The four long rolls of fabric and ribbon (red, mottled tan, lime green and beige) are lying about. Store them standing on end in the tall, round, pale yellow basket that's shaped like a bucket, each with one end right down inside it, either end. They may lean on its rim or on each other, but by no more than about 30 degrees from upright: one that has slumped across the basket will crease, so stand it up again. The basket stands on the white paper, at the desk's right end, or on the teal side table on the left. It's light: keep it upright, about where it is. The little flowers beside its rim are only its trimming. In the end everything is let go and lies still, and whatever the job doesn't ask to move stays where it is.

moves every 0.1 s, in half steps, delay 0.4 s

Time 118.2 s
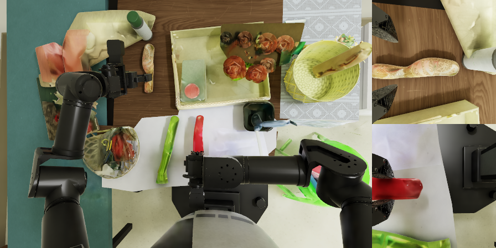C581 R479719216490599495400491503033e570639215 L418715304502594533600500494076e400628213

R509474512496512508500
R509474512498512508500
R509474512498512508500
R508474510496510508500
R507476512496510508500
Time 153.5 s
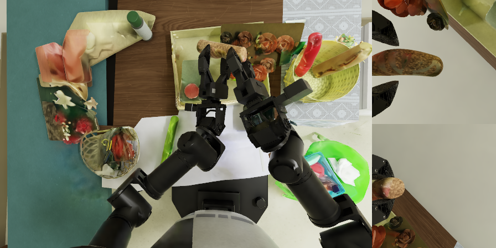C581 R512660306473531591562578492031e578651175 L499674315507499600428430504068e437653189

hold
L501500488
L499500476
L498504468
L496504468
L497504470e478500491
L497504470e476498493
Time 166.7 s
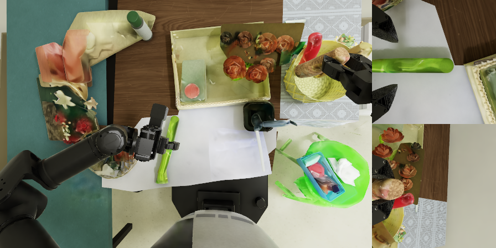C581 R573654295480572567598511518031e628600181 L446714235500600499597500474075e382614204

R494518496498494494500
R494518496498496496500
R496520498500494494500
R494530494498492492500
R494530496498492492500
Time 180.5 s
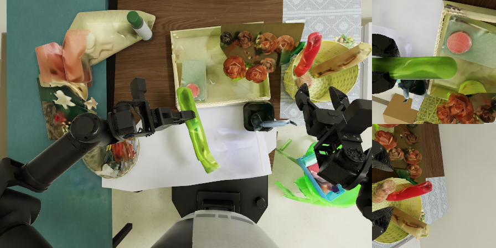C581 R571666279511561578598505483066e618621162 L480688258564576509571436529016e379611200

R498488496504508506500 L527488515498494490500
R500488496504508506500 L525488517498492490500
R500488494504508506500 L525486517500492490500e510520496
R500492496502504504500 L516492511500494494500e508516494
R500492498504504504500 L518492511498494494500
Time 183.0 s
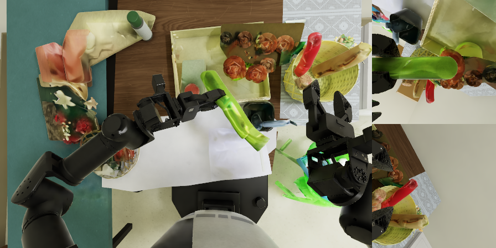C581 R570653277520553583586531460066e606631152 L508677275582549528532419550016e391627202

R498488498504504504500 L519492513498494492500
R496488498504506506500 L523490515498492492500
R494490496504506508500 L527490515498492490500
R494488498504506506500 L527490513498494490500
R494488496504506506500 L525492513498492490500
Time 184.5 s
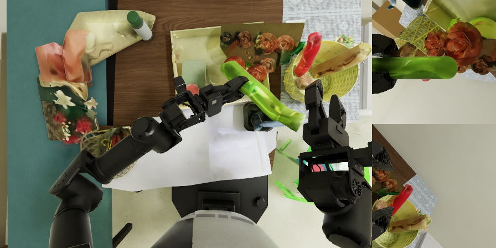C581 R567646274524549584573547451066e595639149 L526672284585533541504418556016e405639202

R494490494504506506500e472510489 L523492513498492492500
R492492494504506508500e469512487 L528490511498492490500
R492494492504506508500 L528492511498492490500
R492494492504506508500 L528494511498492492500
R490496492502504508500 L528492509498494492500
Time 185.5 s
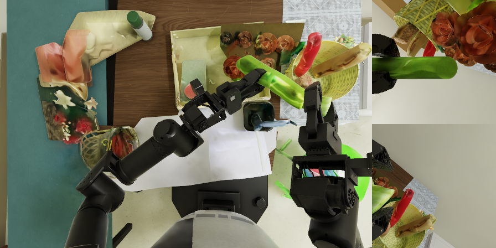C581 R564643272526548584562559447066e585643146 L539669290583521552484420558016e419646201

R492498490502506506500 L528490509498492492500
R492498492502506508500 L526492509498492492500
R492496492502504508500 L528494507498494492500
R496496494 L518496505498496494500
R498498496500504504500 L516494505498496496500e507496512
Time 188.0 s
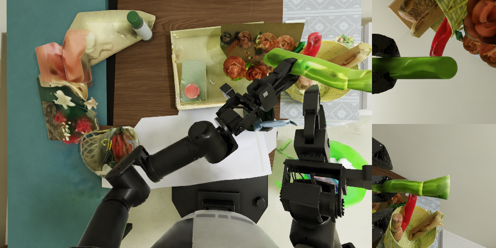C581 R560641269528548583543571445071e577646145 L559662296575508565459428556016e438647206

L498498504
L498498504
L498496504
L500496502
hold
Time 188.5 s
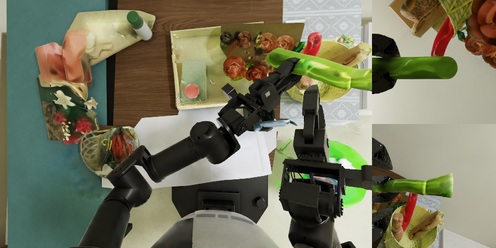C581 R560641269528548583542571444071e577646146 L560661296575508565458428556016e439647206

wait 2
R506504508
R511510519500502502500
R515512523
R515510525
R515510525500502500500
R515510525
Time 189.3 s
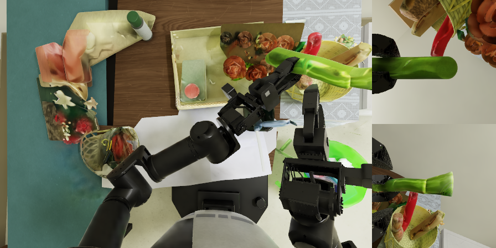C581 R560642270528549583542571444071e577646146 L560661296575508566458429556016e439647206

R513512523502502502500
R513510521
R513510519
R511508517500502500500
R509506514
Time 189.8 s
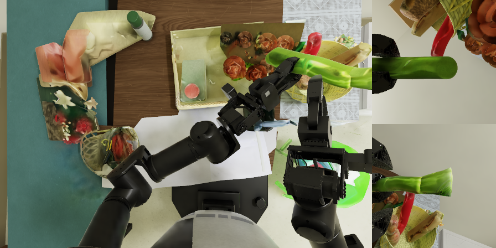C581 R563645276529549582541572443071e578647151 L560661296575508566458429556016e439647206

R507504512e511500517
R507504512e513500515
R506506510
R506506510
R508504510
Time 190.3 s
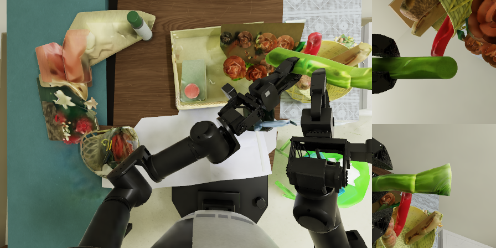C581 R566647280530549582540572443071e578648153 L560661296575508566458429556016e439647206

R506502510
R506502508
R506502508
R506504508
R506504508
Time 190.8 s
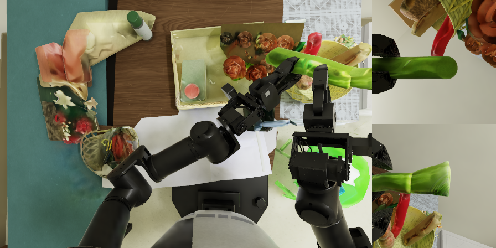C581 R568648283530549582540572443071e580648155 L560661296575508566458429556016e439647206

R504504508
R506502508
R506502508
R506502508
R504504508
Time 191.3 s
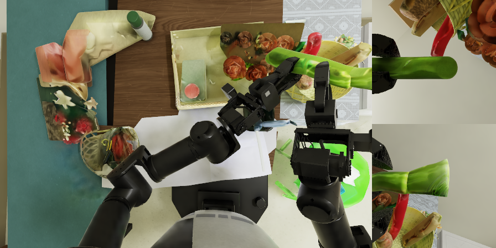C581 R569649285530549582540572443071e580648157 L560661296575508566458429556016e439647206

R502502506500500500494
R500500502500500500494
R500500500500500502488
R500500500500500502488
R500500500500500500488
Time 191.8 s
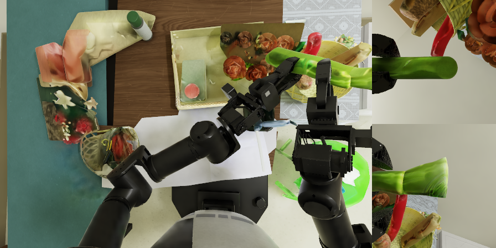C581 R570650286530548582540572443070e581648158 L560661296575508566458429556016e439647206

R500500500500500500488
R500500500500500500488
R500500500500500500488
R500500500500500500488
R500500500500500500488
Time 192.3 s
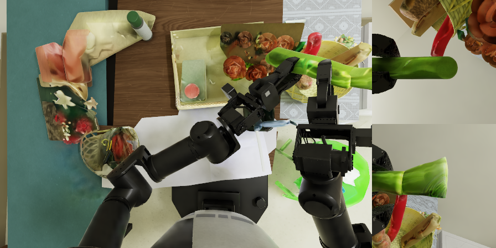C581 R570650287530549582539572443054e581648158 L560661296575508566458429556016e439647206

R500500500500500500488
R500500500500500500488
R500500500500500500488
R500500500500500500488
R500500500500500500488
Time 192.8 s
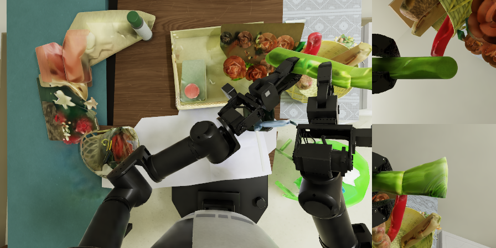C581 R570650287530549582539572443035e581649158 L560661296575508566458429556016e439647206

R500500500500500500488
R500500500500500500490
R500500500500500500492
R500500500500500500493
R500500500500500500493
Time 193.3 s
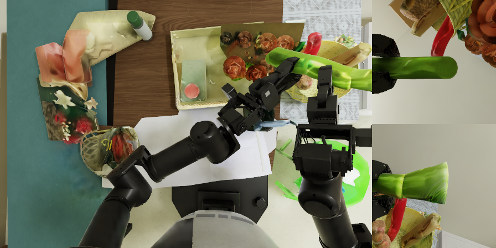C581 R570650287530549582539572443017e581649158 L560661296575508566458429556016e439647206

R500502500498500500495
R500502500498500500495
R500502500500500500504
hold
hold
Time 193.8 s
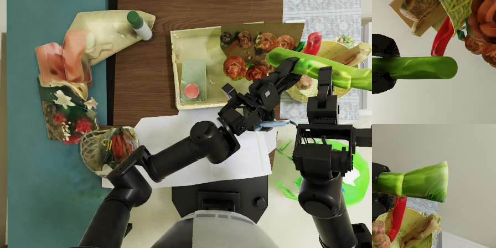C581 R570650287530548582539572443012e581649158 L560661296575508566458429556016e439647206

hold
hold
L500500500500500500540
L500500500500500500540
L500500500500500500537
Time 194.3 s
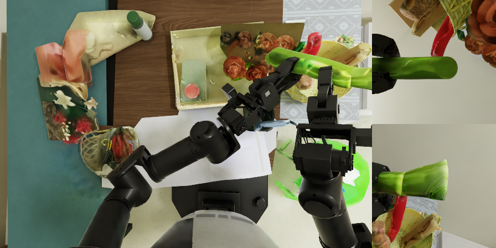C581 R570650287530548582539572443012e581649158 L560661296575508566458429556016e439647206

R500496500 L500500500500500500519
R500496500 L500500500500500500508
hold
hold
hold
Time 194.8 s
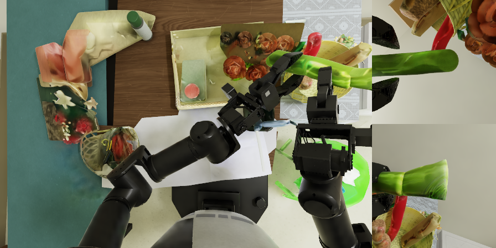C581 R570650287530549582539572443012e581649158 L560661296575507566458429556056e439647206

hold
L490500492
L483498483
L475502481
L473504481
L473502481
L475504481
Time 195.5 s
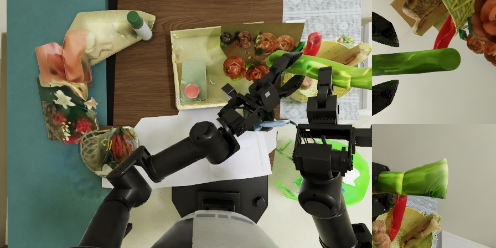C581 R570650287530549582539572443012e581649158 L559660295575507566458429556060e438647205

L475504481
L477504481
R506496494500502498500 L477504481
R512492491502504494500 L475504481
R517490487502504492500 L475504481
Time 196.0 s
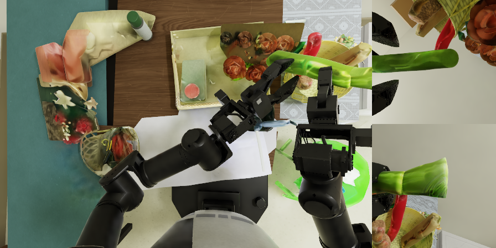C581 R570650287530549582539572443012e581648158 L554659291575506566457429556060e432649202

R515492487502502492500e513492489 L475504481
R517492487502504492500 L475502479
R515492487500504492500 L473504479
R515492487500502494500 L475504479
R515492489502502494500 L477504483
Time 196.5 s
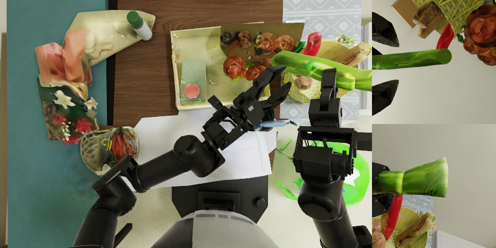C581 R573648285534546582541571443012e581648156 L548658286575507566457429556060e426649198

R517492489502504492500 L477502483
R516492491500504492500 L475502483
R518492491500506492500 L475502481
R520492491500506492500e488502489 L473502481e479500473
R518494491500506492500e488502489 L473502479e479500471
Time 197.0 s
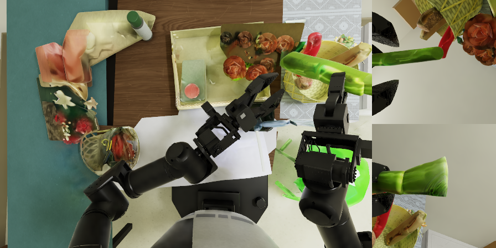C581 R577646282539542582544570443012e583646154 L543657281575507566458429556060e420649194

R521492489500506492500 L475504479
R518492491500506494500 L477502479
R518492491500504494500 L477502481
R520494491498506494500 L477502481
R525494489498506492500e490502494 L475502481
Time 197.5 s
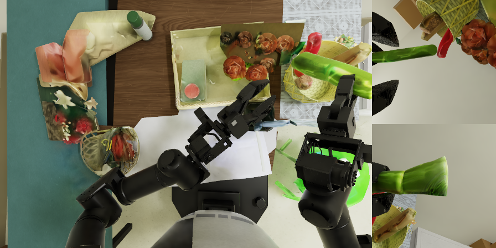C581 R582643280546538580546567442012e583646152 L537656276575507566458429556060e415648189

R524494491498506494500e488502493 L475500481
R527496489496508496500 L475500481
R527494489496508494500 L477500479
R524492491498508492500 L477500479
R524492491498506494500 L475502479
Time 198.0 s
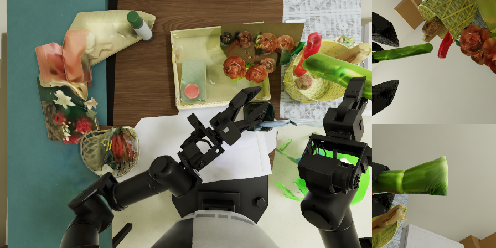C581 R587641277551536578547564439012e583646151 L532656272575507566458429556060e409646185

R522496493496506494500 L477502481
R521506489494506496500e482504493 L486504489
R517514485492506496500e476506491 L494502496
R517520481492508498500 Le502502490
R515520481492508498500 L498504498e502502490
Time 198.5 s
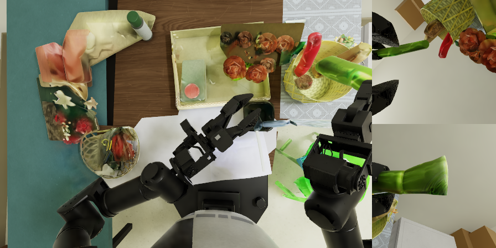C581 R593640275558535573546560435012e583646150 L527655267575507566458429556060e404644181

R515520483492508498500 L500504498
R513520485492508498500 L500504498
R513518487492506498500 L500504498
R508514490494504498500
R506516492494504500500e484504495
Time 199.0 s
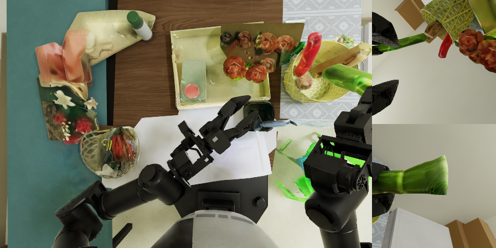C581 R597643271563537568544554429012e580646148 L525655266575507566458428556060e402644179

R504518492492504500500e480506497
R506516492494504500500
R506514496494504500500
R506514496494502500500
R504510498496502500500
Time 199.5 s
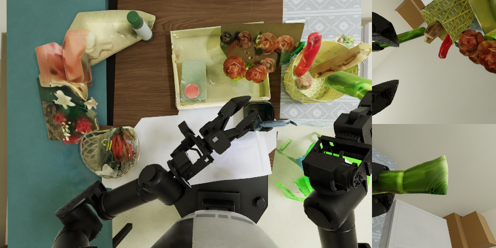C581 R599647268567540563542550424012e578646148 L525655266575507566458429556060e402644179

R504510496
R504512496496502500500
R504512496494502502500
R504512496494504502500
R504508498e486506503
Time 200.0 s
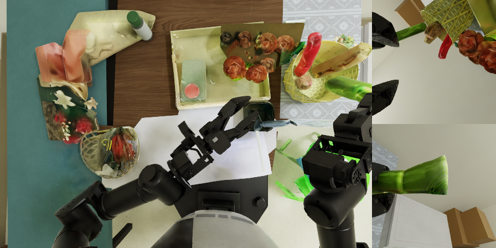C581 R601649267568542560540546421012e577647148 L525655266575507566458429556060e402644179

R502510498496502500500e484504501
R504512496
R504512496496502500500
R504512496494504500500
R502510496
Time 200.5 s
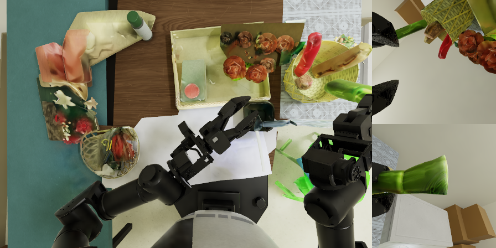C581 R601652266569545557539544419012e576647149 L525655266575507566458429556060e402644179

hold
hold
hold
hold
hold
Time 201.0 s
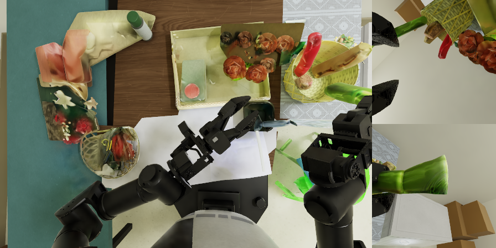C581 R602654266570546554537541417012e575648149 L525655266575507566458429556060e402644179

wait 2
R502512504498498498507
R502522508
R502528510496498498500
R502528510494498496500
R501528512496498496500
R499528512496498496500
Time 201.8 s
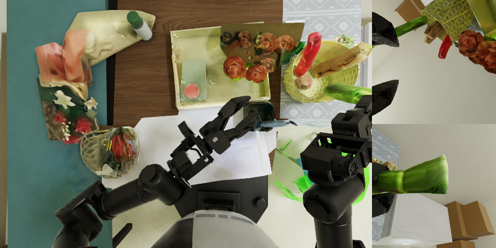C581 R602655266570546554538540417013e575648149 L525655266575507566458429556060e402644179

R502528510496498498500
R502526510496498498500
R502526510496500498500
R499526512496498496500
R499526512496498496500
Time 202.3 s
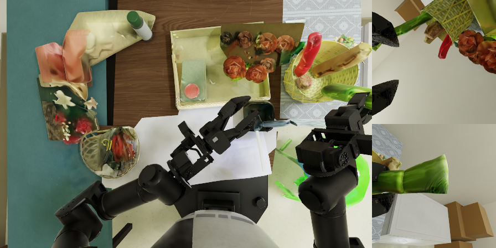C581 R603663269571546554540536416013e575648151 L525655266575507566458429556060e402644179

R502528510496498498500
R501526512496498498500
R502526510496498496500e511500515
R501526512496498496500e511500515
R502526510496498496500
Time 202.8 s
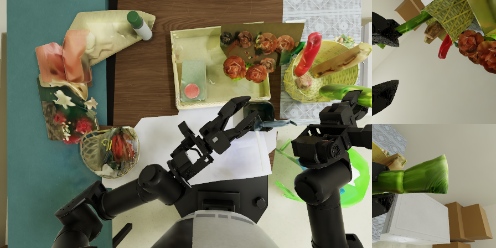C581 R603669271571546553543531415013e574649153 L525655266575507566458429556060e402644179

R500514508
R500514506498500500500
R500516508498500498500
R500518508496498498500
R500518506e514498511
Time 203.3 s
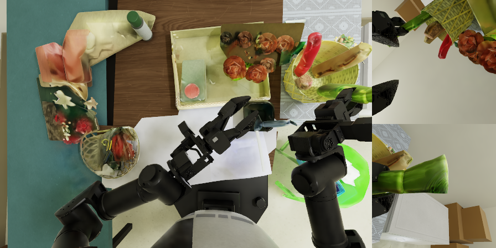C581 R603676274572546552545527415013e575650155 L525655266575507566458429556060e402644179

R502514506e514498511
R502514506498498498500
R500512506
R502510506498500498500
R502508506
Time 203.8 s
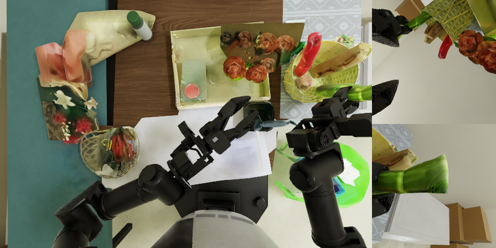C581 R603680275572546552545525415013e576650157 L525655266575507566458429556060e402644179

R500510504498500498500
R500510504
R500508504
R500508504498498500500e510498506
R500508504e512498507
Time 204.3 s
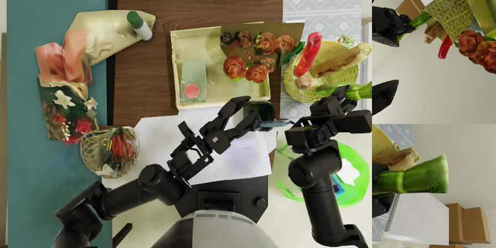C581 R604683277573546551546523414013e576650159 L525655266575507566458429556060e402644179

R502508504
R500510504500500498500
R500510504
R500510504498500498500
R500506502
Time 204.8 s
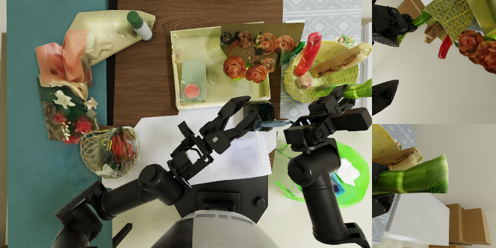C581 R604685277572546551547522414013e577650160 L525655266575507566458429556060e402644179

R500502502500500500540
R500500500500500500540
R500500500500500500540
R500500500500500500526
R500500500500500500515
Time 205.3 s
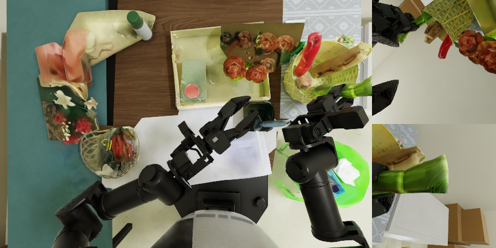C581 R604687278573545551547520414017e576650161 L525655266575507566458429556060e402644179

R500500500500500500507
hold
hold
hold
hold
